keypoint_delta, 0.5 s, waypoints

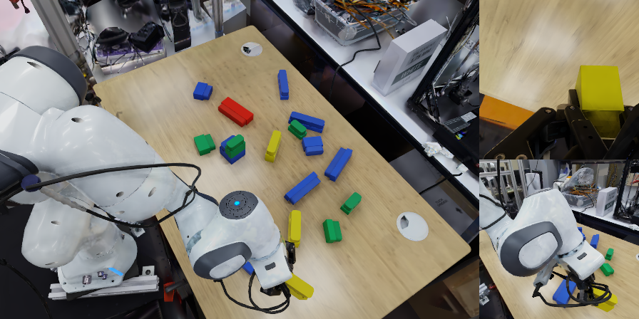R 118 867 184, 35 92 -19, 48 0 88, 32. Camera 978, 0 85 53, 100 0 0

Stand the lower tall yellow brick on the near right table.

R503532489524483494501482434
